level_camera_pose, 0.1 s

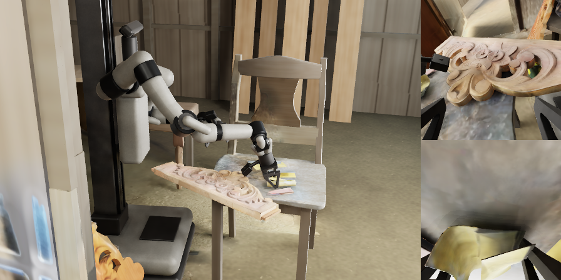R 256 814 1738, 34 94 1, -4 0 100, 64. L 26 716 1931, -7 26 -96, -94 31 15, 89. Camera 827, 0 34 94, 100 0 0
R564703685534594501496500600064 L506679733493526404406531515089

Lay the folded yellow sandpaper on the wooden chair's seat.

R564703685534594501497500600053
